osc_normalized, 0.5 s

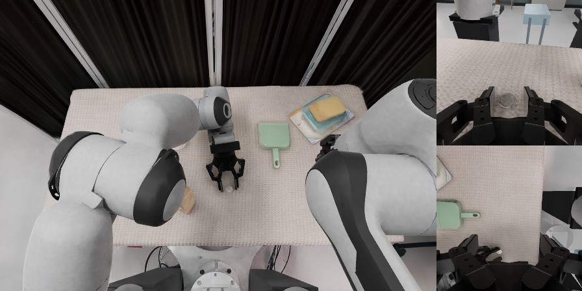R 325 -250 312, -1 1 -100, -100 -1 1, 85. L 374 -45 21, -85 -15 -50, -18 98 1, 41. Camera 175 -12 873, 38 1 -93, 2 -100 0

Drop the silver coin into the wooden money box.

[0.000, 0.000, 0.000, 0.000, 0.000, 0.000, -1.00, 0.003, -0.002, -0.001, 0.000, 0.000, 0.000, 0.13]
